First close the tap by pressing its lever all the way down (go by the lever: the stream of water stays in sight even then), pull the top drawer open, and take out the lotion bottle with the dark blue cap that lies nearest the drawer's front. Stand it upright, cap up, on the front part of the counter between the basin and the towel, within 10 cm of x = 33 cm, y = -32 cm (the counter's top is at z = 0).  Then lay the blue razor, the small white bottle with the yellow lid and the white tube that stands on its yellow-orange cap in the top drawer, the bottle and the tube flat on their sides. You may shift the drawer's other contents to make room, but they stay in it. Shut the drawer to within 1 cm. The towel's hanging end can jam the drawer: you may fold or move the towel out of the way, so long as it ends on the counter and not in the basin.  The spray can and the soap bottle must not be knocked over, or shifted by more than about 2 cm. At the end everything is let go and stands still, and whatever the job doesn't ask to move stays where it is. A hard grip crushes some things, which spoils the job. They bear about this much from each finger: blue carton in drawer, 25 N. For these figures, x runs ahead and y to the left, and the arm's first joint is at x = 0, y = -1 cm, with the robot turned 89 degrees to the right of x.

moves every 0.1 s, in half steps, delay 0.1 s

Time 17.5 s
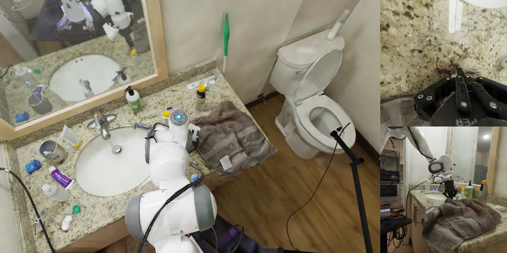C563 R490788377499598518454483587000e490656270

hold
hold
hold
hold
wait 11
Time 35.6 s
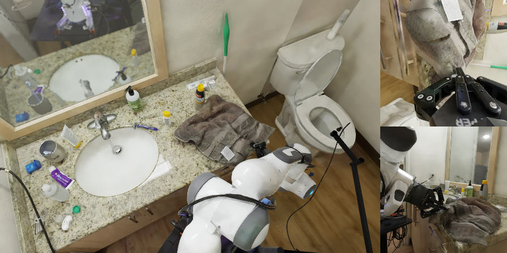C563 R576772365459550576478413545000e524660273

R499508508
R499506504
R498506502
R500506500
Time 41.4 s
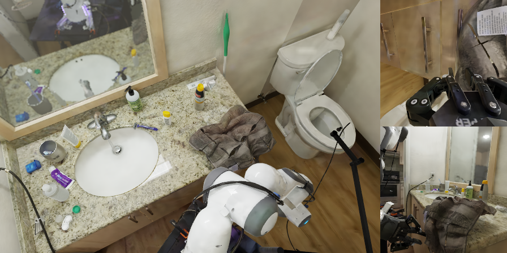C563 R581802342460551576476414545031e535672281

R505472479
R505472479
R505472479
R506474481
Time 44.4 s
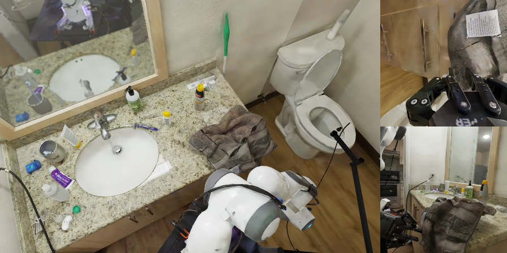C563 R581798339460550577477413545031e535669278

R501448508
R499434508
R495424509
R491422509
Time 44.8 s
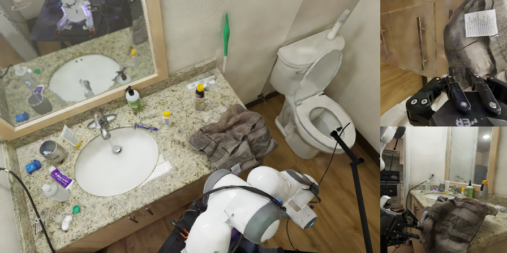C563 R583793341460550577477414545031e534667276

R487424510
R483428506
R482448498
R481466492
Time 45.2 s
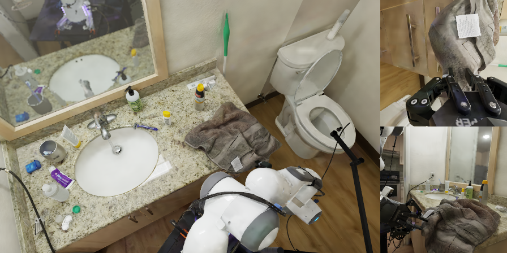C563 R583784344460550577477414545031e532663273

R482480486
R482490484
R486492486
R493492491
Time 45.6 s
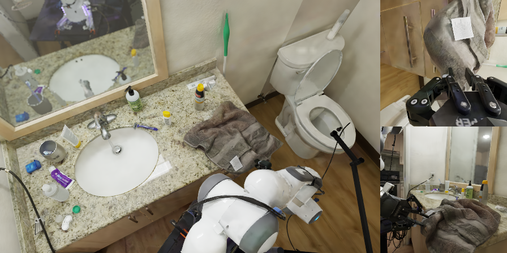C563 R581782344460550577478414545031e530660271

R497494494
R502496498
hold
hold
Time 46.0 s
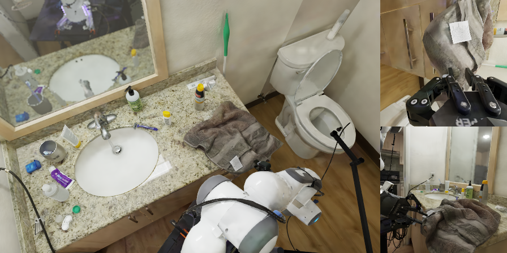C563 R580781343460550577478413545031e529659270

R502504502
R502504502
R502504502
R502504502
R502504502
R502504502
R502504502
R502504502
R502504502
R502504502
R502504502
R502502502
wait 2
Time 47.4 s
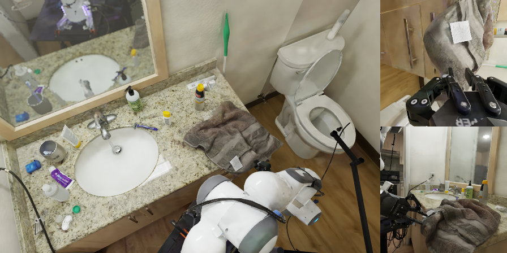C563 R581781343460550577477414545031e530659270

hold
hold
hold
hold
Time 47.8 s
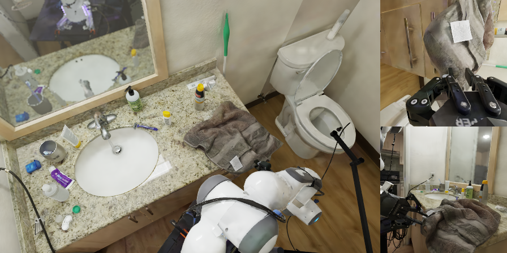C563 R581781343460550577477414545031e530659270

hold
R499506478
R500510456
R499514446494506513534
R499512442489514526534
R494510450485518538531
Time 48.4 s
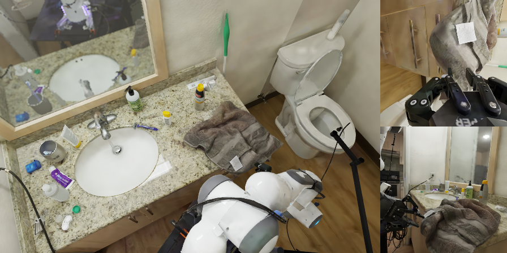C563 R582783339460552576479415547038e530659270

R489510457481520545522
R486514468478522547512
R484520472476522549500
R481524480476522549500
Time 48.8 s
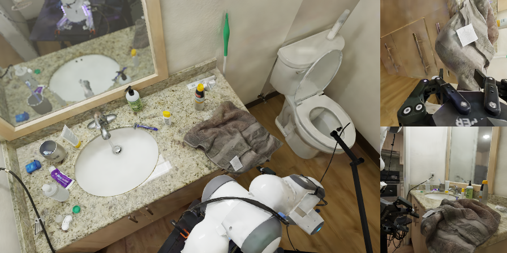C563 R581786333458552575500418557065e533660270

R482526484476522551500
R482528488476522551500
R485528492476522551500
R485528494476522549500
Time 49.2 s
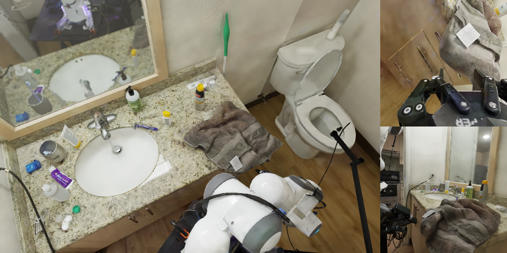C563 R579791331455551573524428565064e534663273

R487528494476522549500
R487526496478522549500
R487526496478522551500
R488526498478522551500
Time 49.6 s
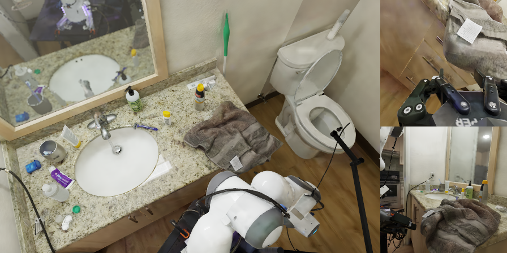C563 R577796329452550572546444569064e536667275

R490526497476524551500
R490528499476524551500
R488526503478524551500
R487526508478524551500
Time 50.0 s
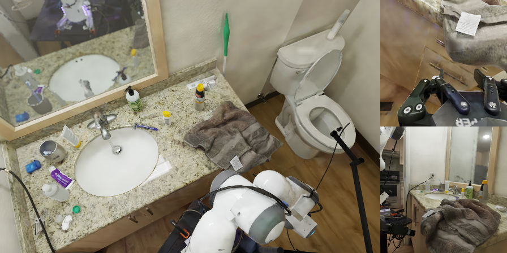C563 R574801328449548571564466569064e539671278

R489526509478524551500
R486530516480524547500
R484534520483522542500
R478532537492522531500
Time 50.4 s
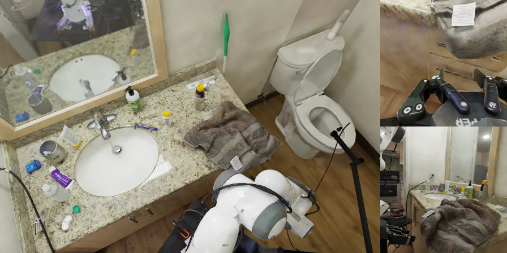C563 R571807329445545570576492564064e542676280

R474526550499522522500
R473516558502522516500
R473508560503522512500
R475502560503524508500
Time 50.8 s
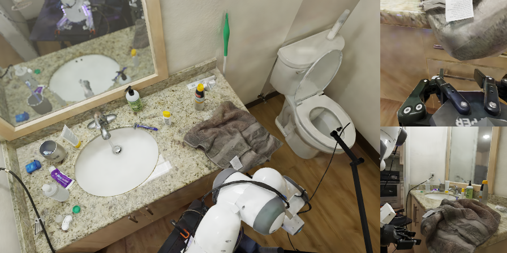C563 R567811335447541574581497559064e542680282

R473496558503524508500
R471494556501524508500
R469492554501522508500
R478488535501518506500
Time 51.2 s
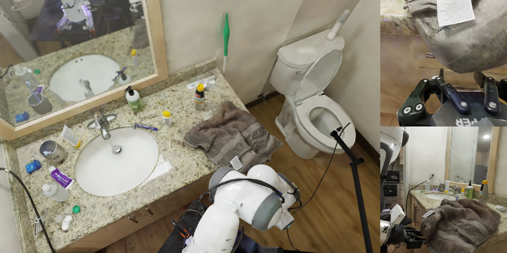C563 R563813345454538580586497551064e540681284

R488486518499514506500
R497462504499510504500
R502440500499510504500
R500420500499510504500
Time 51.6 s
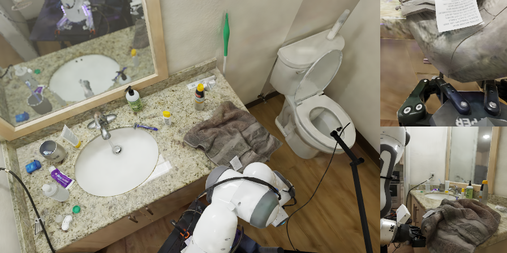C563 R561812348455538581587498549064e538680285

R498410496499508504500
R493404493499506504500
R491404491499504504500
R489404491497504504500
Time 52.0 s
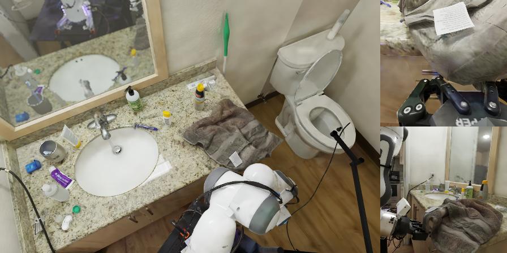C563 R562803349457537582588497547064e536673281

R487406490497504506500
R487406490497504506500
R487406490499504506500
R487428490499504504500
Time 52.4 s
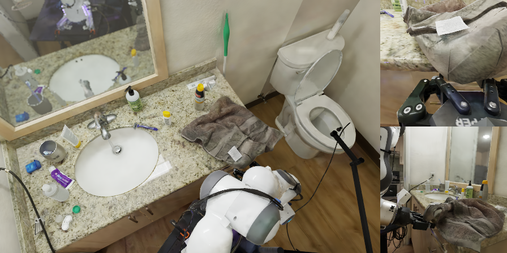C563 R562791350457538582588498547064e533665275

R486450488499504504500
R486468488499504504500
R486480488497504506500
R489484489497502506500
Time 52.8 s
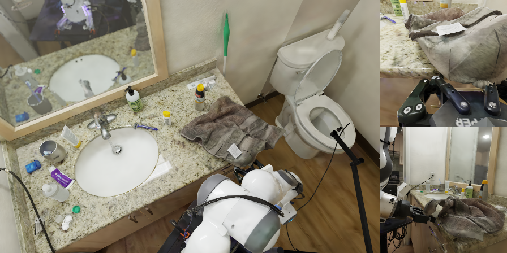C563 R562787349458537582588497547064e531661271

R491482489499502506500
R493482493
R495484495
R498490496
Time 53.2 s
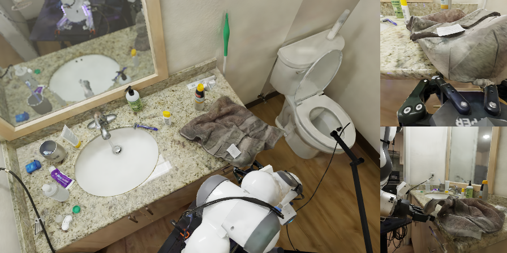C563 R561785348457537583589500546064e530660270

R500496498
hold
R500504500
R500506502
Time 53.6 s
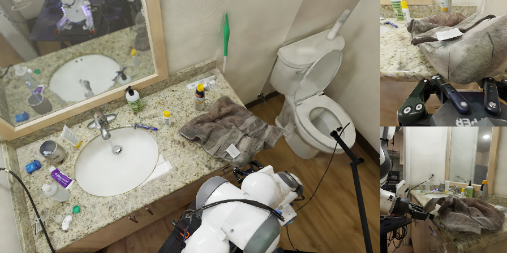C563 R561784348457537583589500546064e530659269

R502506502
R502504502
R502504502
R502504502
R502504502
R502504502
R502504502
R502504502
R502504502
R502504502
hold
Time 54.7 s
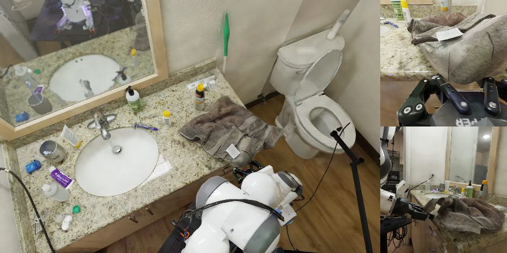C563 R561784348457537583589500546064e530659269

hold
hold
hold
hold
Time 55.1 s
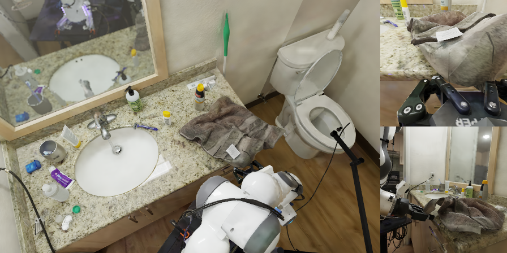C563 R561785348457537583589500546064e530659270

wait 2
R506500513500496500500
R511500525500492500500
R517500536500490500500
R518502544500488502500
R518502548500486502500
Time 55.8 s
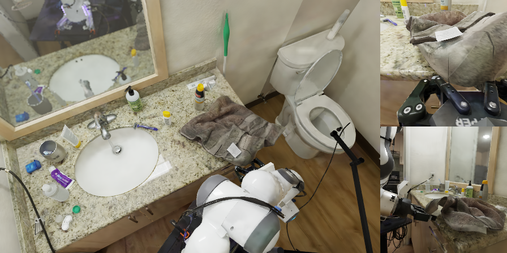C563 R563785351456538581587498549064e531661271

R516504548500484504500
R514504547500486504500
R513504541501488506500
R512504533501490506500
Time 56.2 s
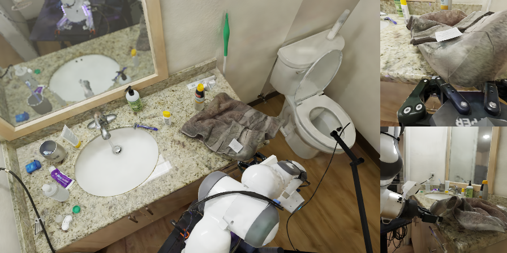C563 R566785357451539578584498554064e532664275

R509502523501492506500
R508500519501494506500
R506498517501494506500
R504496520503494506500
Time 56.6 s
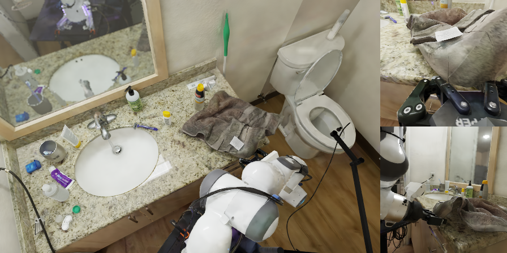C563 R567786361448539576582498557064e533668278

R504494520503494506500
R504496520503494506500
R504496514501496506500
R501496510501496506500
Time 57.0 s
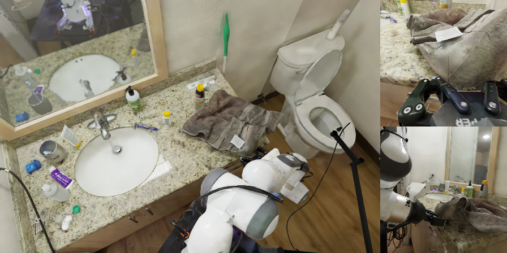C563 R568786363446539574580498559064e534669279

R499494506501498506500
R499494504503498506500
R498494502503498506500
R496494502503500506500
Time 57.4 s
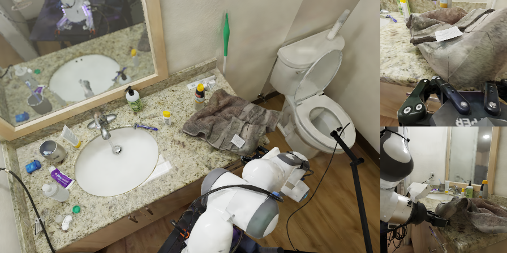C563 R569786364445539574580498560064e534670279

R498494502
R498496502
hold
hold
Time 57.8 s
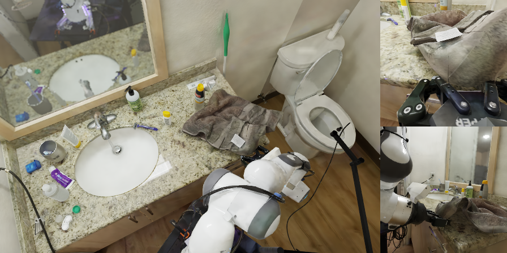C563 R569785364444538574580499560064e535670279

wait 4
R501502508500496500500
R502502516
R504504516
R504506518500494500500
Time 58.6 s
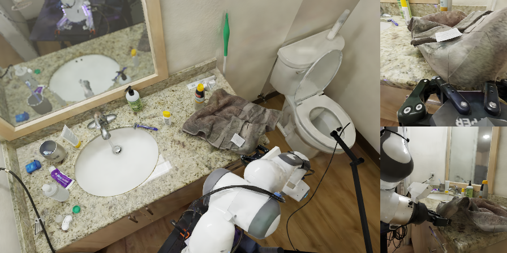C563 R568785366444537574579499561064e536671280

R504506518500492500500
R504506516500492500500
R504508518500492500500
R504508518500492500500
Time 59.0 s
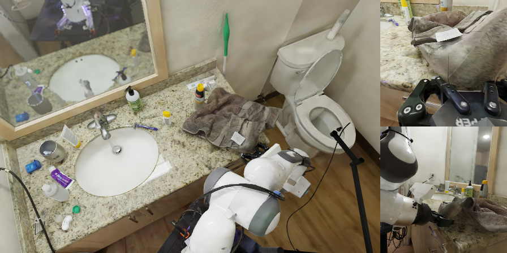C563 R569785368441537572577499564064e536673281

R504508518498494500500
R503506512
R503504508
R500502504
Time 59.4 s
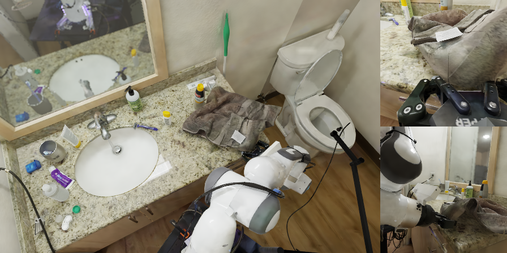C563 R569786370440538570576500565064e537675282

hold
hold
hold
hold
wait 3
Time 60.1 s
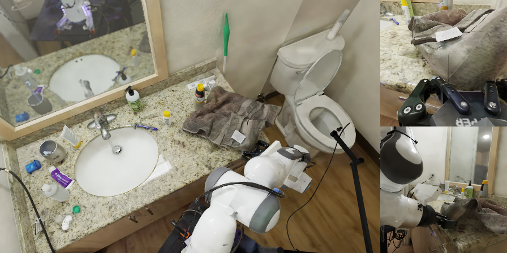C563 R569786370439538570576500565064e537675282

R500500500500498500523
R500500500500500500523
R500500500500500500520
R502502498500500500510
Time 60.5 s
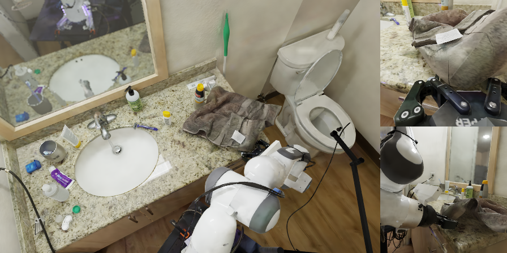C563 R569786370439537570575500566086e537676282

hold
hold
hold
hold
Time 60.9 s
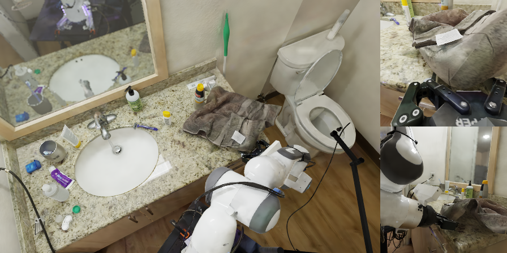C563 R569786370439538570575500566088e537676282

hold
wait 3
R502504498491500491500
R505506493479498480500
R509508493470500471500
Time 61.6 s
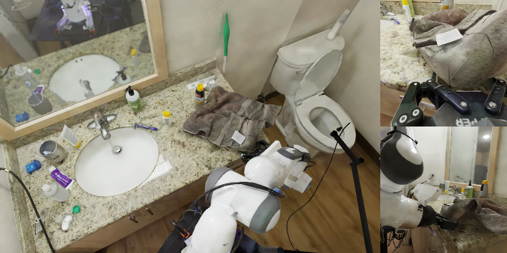C563 R570787370439539569575500566088e537675282

R507500495466502468500
R507498493461504465500
R504498487461504465500
R504496483464504466500
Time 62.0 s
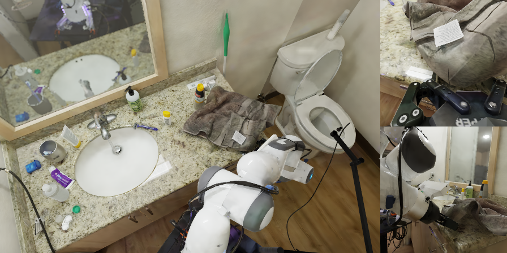C563 R572789370446561558573501568088e530672283

R503496479466504466500
R505496475477504477500
R506494471486506486500
R510494467495506493500
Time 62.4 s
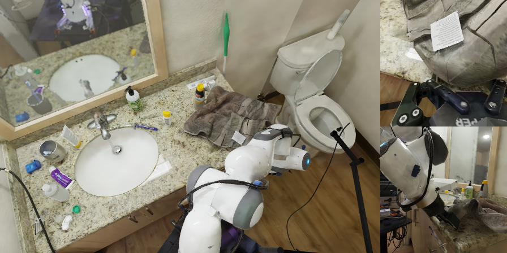C563 R573790369454575548573501568088e524669283

R516494464498506496500
R516492464
R514492464
R511492462
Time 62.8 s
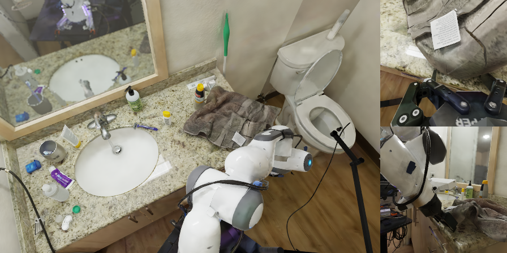C563 R576790366456576548574501567088e524669283

R511492462
R515494456
R516496454
R518498449
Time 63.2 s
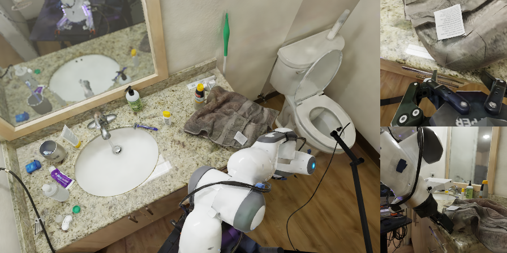C563 R580790362458577548575501566088e526668282

R516498454
R513496460
R506494469
R501496474
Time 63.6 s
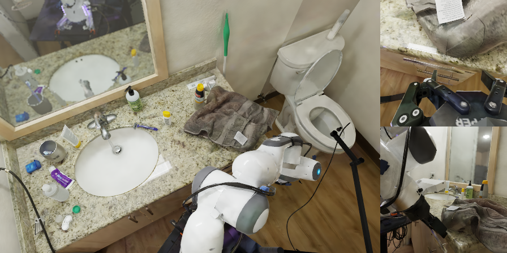C563 R584791357458577548576501565088e528668281

R499496476
R501496476
R503496475
R505498473
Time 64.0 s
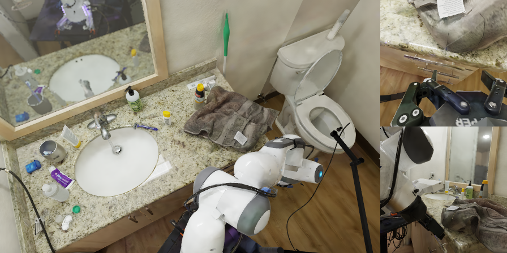C563 R585791355458577548576501565088e529668281

R501498478
R498496482
R494496487
R493496489
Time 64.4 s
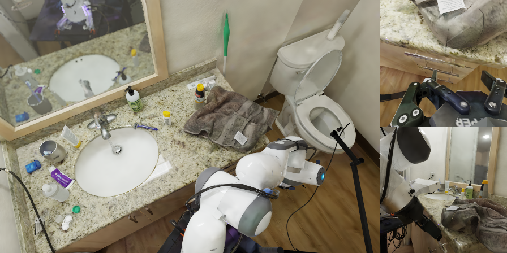C563 R586792353457577548576501565088e529668280

R493496489
R493496489
R493496491
R493494493
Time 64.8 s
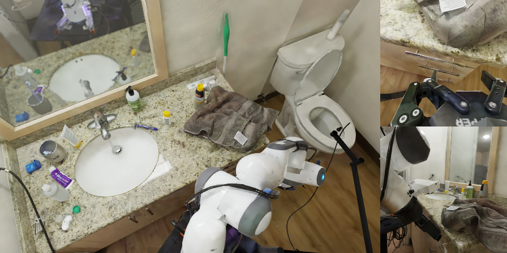C563 R586792353457577548575501566088e529668280

R494492497
R494492501
R496494502
R500496502
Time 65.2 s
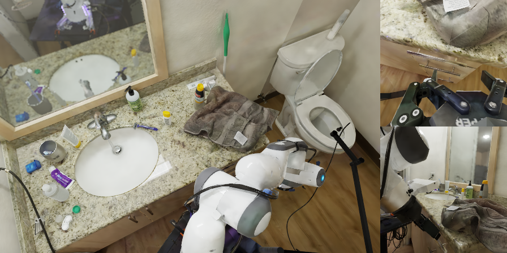C563 R585791352457577548575500566088e529667280

hold
hold
hold
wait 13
R498506500509490491460
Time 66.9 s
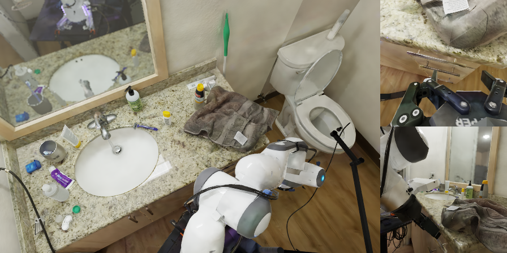C563 R586791352457577548575500566088e529667279

R494512497518482482460
R489516495525476477460
R485516492529474474460
R483512490531472474467
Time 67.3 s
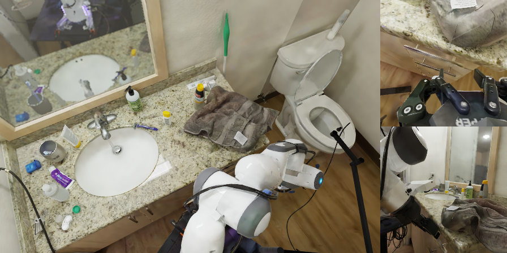C563 R586793352460576551569488572059e528667279

R483508490533472472476
R483504490533472472486
R483500490533472472500
R483498492533472472500
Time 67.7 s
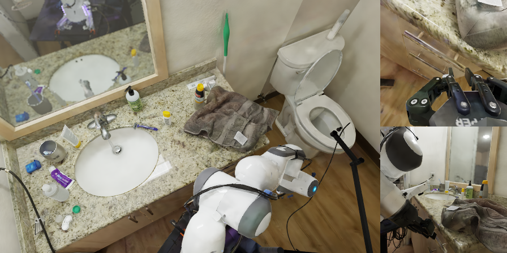C563 R584797351464573558553465577030e529667279

R483498492533472472500
R483500492533472472500
R483502492533470472500
R483502492533470472500
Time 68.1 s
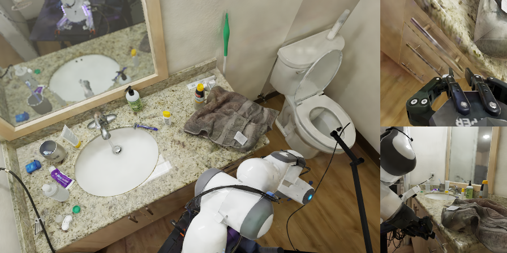C563 R583798350465569563537448577030e530667278

R483500492535470473500
R481500494535470473500
R481500494535470473500
R483504494535470473500
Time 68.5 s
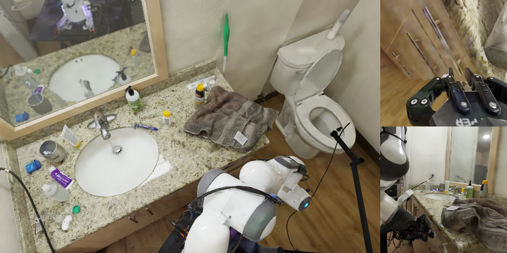C563 R581800349466563570514430570030e532667278

R483506494535470473500
R483510494535470473500
R483512494533470474500
R485514494533470474500
